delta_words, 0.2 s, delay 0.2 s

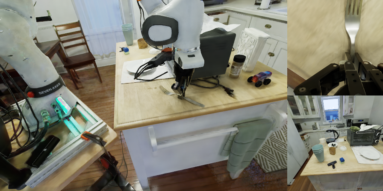R 119 382 461, 0 100 1, 63 -1 77, 10. Camera 396, -7 62 78, 99 11 0

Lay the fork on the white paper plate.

R left 7 up 42 near 2 tipaway 0 close 10
